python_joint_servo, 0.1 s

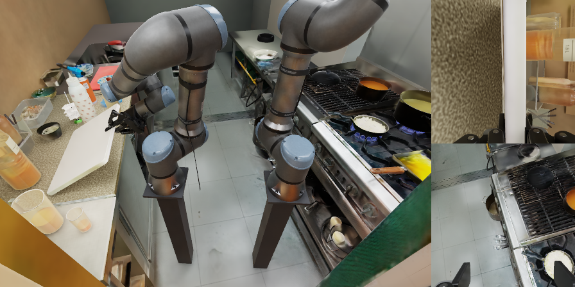R joints 24 -87 27 -41 -64 -63, 378 -474 698, 48 2 -88, -1 -100 -3, 87. L joints -42 -77 -139 -187 222 55, 143 510 136, -22 86 -46, -12 44 89, 19. Camera -564 3 728, 74 5 -67, 6 -100 -1
right.servo_j([0.420, -1.521, 0.468, -0.713, -1.109, -1.093])
right.gripper.move(0.087)
left.servo_j([-0.726, -1.349, -2.420, -3.261, 3.881, 0.963])
left.gripper.move(0.019)

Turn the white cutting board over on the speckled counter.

right.gripper.move(0.088)
left.servo_j([-0.838, -1.463, -2.474, -3.089, 3.747, 0.917])
left.gripper.move(0.000)
